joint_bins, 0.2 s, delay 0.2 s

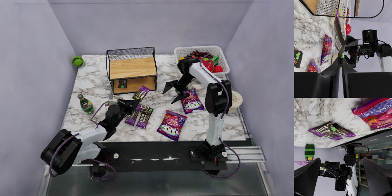R joints 17 119 100 -80 -29 71, 311 -97 122, -27 44 -86, -85 -53 0, 79. L joints -37 65 12 43 -8 -92, 276 92 150, 87 -46 -18, 17 -8 98, 4. Camera -180 47 954, 51 -1 -86, -2 -100 0

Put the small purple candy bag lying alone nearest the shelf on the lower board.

136 123 125 132 133 97 236 135 163 137 145 101 119 0
